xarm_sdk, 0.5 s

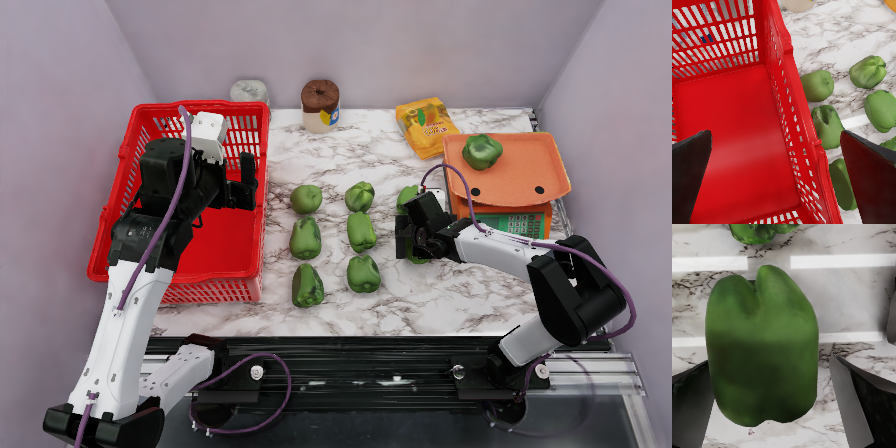R 290 -166 36, 53 -1 -85, 2 -100 3, 90. L 291 245 338, 88 -20 -44, -22 -98 0, 104. Camera -159 45 959, 49 0 -87, 0 -100 0
right.set_servo_cartesian([289.7, -165.8, 36.5, 178.0, -32.3, 2.5])
right.set_gripper_position(737)
left.set_servo_cartesian([290.8, 244.6, 338.1, 180.0, -64.2, -12.6])
left.set_gripper_position(850)

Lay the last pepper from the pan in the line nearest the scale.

right.set_servo_cartesian([306.1, -189.1, 164.6, 179.7, -35.0, 4.2])
right.set_gripper_position(850)
left.set_servo_cartesian([290.8, 244.6, 338.1, 179.9, -64.1, -12.6])
